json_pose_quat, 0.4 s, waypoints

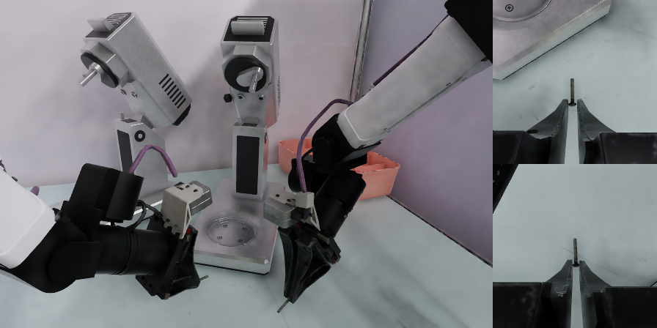R 211 -113 45, -37 68 -63, 88 48 0, 7. L 278 27 45, 41 -74 -52, -87 -49 1, 7. Camera -114 55 399, 89 -25 -38, -27 -96 2
{"right": {"position": [0.211, -0.113, 0.045], "rotation": [0.370, -0.461, -0.776, -0.218], "gripper": 0.007}, "left": {"position": [0.278, 0.027, 0.045], "rotation": [0.249, 0.754, -0.439, 0.420], "gripper": 0.007}}

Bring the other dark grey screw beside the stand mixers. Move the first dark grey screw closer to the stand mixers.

{"right": {"position": [0.274, -0.104, 0.085], "rotation": [0.291, -0.597, -0.665, -0.342], "gripper": 0.000}, "left": {"position": [0.383, 0.066, 0.107], "rotation": [0.228, 0.683, -0.403, 0.565], "gripper": 0.000}}
